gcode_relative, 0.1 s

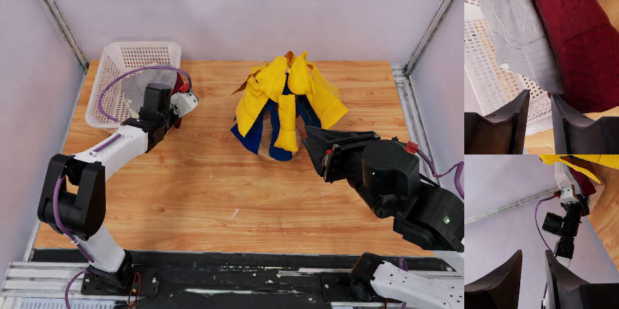R 208 -135 391, 89 34 -31, -35 6 -94, 25. L 449 263 122, 78 13 -62, -46 -56 -69, 24. Camera -161 -6 962, 50 3 -87, 3 -100 -2

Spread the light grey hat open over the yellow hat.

T1 G91 G1 X0.0 Y0.0 Z0.0 A0.0 B0.0 C0.0 S25.6
T2 G91 G1 X0.0 Y0.4 Z0.2 A0.0 B0.2 C0.0 S24.4
